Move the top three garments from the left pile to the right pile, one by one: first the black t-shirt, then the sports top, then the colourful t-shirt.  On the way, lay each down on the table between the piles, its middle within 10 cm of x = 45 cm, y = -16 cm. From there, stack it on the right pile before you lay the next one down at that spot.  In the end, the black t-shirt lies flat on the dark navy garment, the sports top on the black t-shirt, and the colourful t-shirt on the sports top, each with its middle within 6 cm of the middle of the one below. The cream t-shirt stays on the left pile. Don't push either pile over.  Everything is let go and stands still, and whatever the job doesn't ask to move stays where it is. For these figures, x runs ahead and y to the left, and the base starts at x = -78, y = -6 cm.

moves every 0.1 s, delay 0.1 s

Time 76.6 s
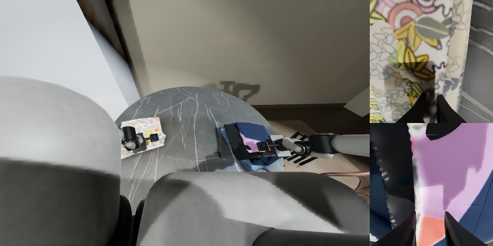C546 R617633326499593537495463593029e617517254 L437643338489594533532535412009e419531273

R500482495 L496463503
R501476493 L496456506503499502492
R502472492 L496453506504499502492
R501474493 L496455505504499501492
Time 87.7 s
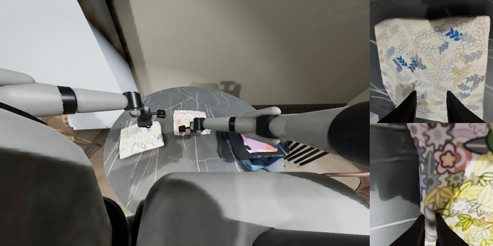C546 R519653372497593536495464593010e570560304 L449615356494596526522527406029e424518277

R502497495
R500488495
R501481497
R501470500
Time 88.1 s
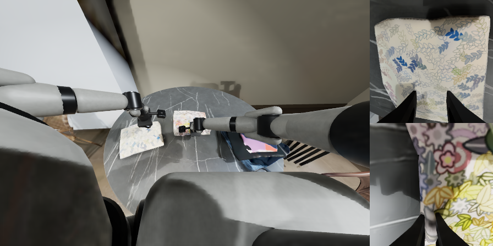C546 R519652371497594535494465593010e571559304 L449615356494596526522527406029e424518277

R502463503502500500491
R501456503
R502452503503500500491
R502450503
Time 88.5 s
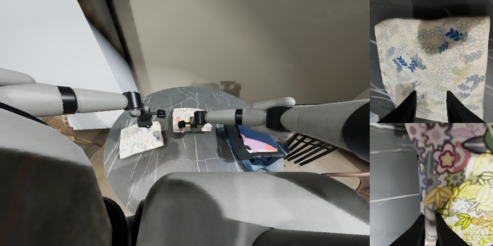C546 R519638370497593536495464593010e575551305 L449615356494596526522527406029e424518277

R502451503
R502457503502500500491
R502461504503500500491
R502478502
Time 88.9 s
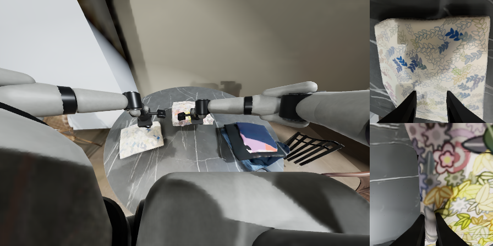C546 R519622371497593537494462592010e579541305 L449615356494596526522527406029e424518277

R501490502
R501497500
R501497500
R501497500
R500497500
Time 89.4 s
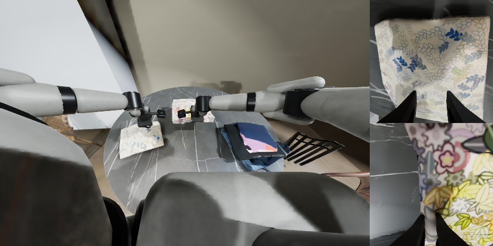C546 R520618371497592538494462592010e579538305 L449615356494596526522527406029e424518277

R500497500
R500497500
R500498501
hold
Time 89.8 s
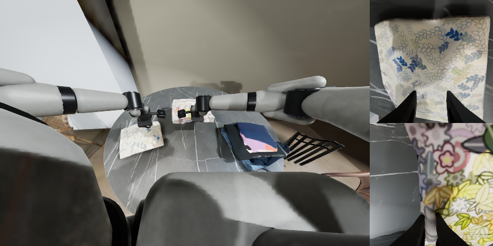C546 R519618371497592538494462592010e580538305 L449615356494596526522527406029e424518277

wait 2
R507497497
R513495493
R525494488
R531493485
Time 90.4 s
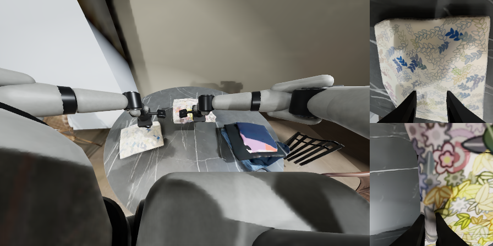C546 R523616369497592539494461592010e583536303 L449615356494596526522527406029e424518277

R541492481
R545490479
R552491475502501500491
R556492473
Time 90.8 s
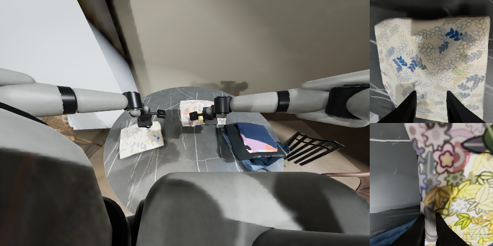C546 R538614360497592539494461592010e596530294 L449615356494596526522527406029e424518277

R558495471
R559496471
R558496472
R557495473
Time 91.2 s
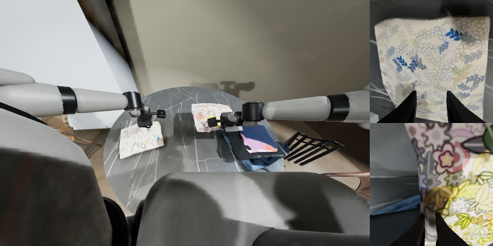C546 R560614347497592538495462592010e609521277 L449615356494596526522527406029e424518277

R558496473
R557496473502501500491
R557496473
R557496472
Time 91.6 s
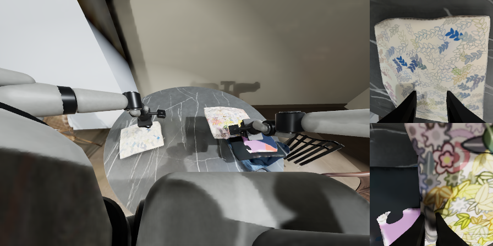C546 R581613335497592539495461592010e614513257 L449615356494596526522527406029e424518277

R558497472502501499491
R562498471501502498491
R558503471
R553509471
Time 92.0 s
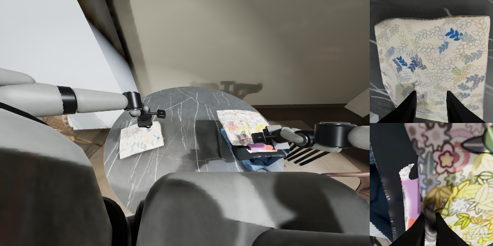C546 R602613324497592540495460591010e614509241 L449615356494596526522527406029e424518277

R539522478499501500491
R526533484497501500491
R508535491496499500491
R497532495496498501491
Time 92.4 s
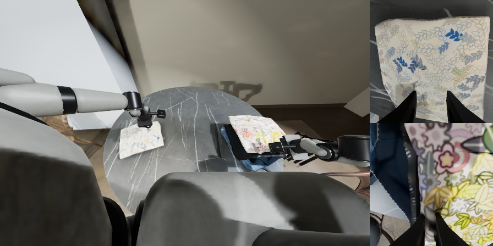C546 R619621317500592539497461592010e615509240 L449615356494596526522527406029e424518277

R495523498
R498516500
R501507500499501500521
R503502499499501500521
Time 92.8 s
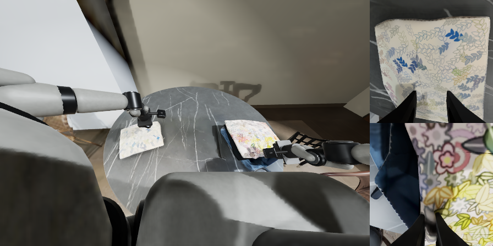C546 R616629316497593537495463593011e616513246 L449615356494596526522527406029e424518277

R502500499499501500518
R501501498
R500501497
R501501497
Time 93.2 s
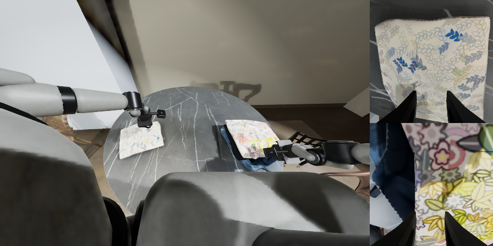C546 R617629316498593538495462593029e616513246 L449615356494596526522527406029e424518277

R501502497
R500501498
hold
hold
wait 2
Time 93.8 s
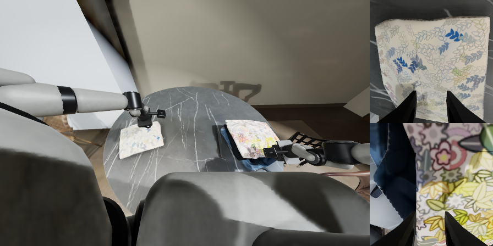C546 R617630316498593537496463593029e616513246 L449615356494596526522527406029e424518277

hold
R500495498
R500491496
R499483495
R499475495
R498466494499499500500
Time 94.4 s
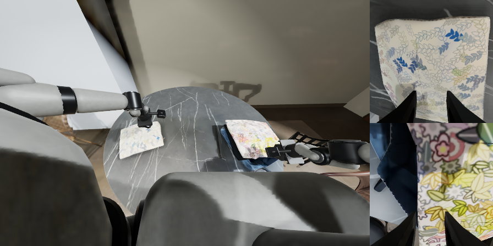C546 R618626315499593536497464593029e615511242 L449615356494596526522527406029e424518277

R499460493498498499500
R499455495497499500500
R500454495495499500500
R500458498496499499500
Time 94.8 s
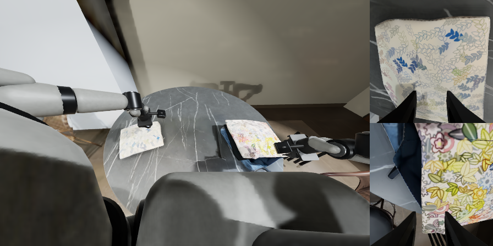C546 R618612311499595530496470595029e612506230 L449615356494596526522527406029e424518277

R498464498497499499500
R497475497497499500500
R497481499
R497490500
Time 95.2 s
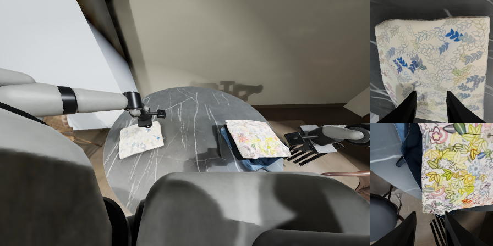C546 R619600310500597525496475597029e609504222 L449615356494596526522527406029e424518277

R496495500
R496498500
R496498500
R496498500
R496498500
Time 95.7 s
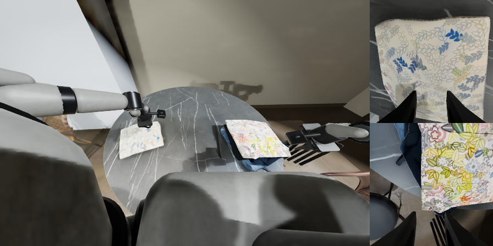C546 R619598310500597525496475597029e609504221 L449615356494596526522527406029e424518277

R497499500
hold
hold
hold
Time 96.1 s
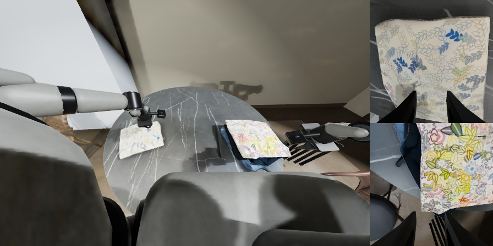C546 R618598310500597525495475597029e609504221 L449615356494596526522527406029e424518277

hold
hold
hold
hold
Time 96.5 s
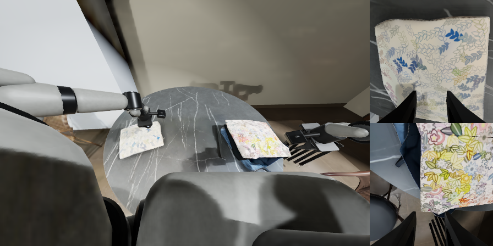C546 R618598310500597525495475597029e609504220 L449615356494596526522527406029e424518277

hold
hold
hold
hold
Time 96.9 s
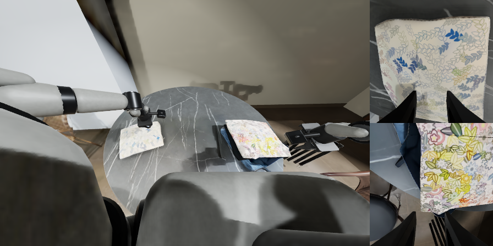C546 R618598310500597525495475597029e609504220 L449615356494596526522527406029e424518277

hold
hold
hold
hold
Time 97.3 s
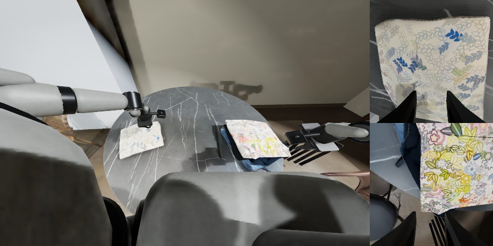C546 R618598310500597525495475597029e609504220 L449615356494596526522527406029e424518277

done
